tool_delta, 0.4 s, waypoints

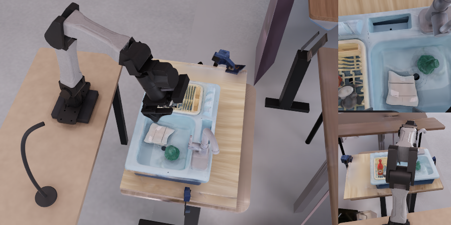R -43 995 714, 38 92 -9, -27 2 -96, 61. Camera 1109, 0 81 58, 100 0 0

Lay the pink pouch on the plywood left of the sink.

R490521528501484500499
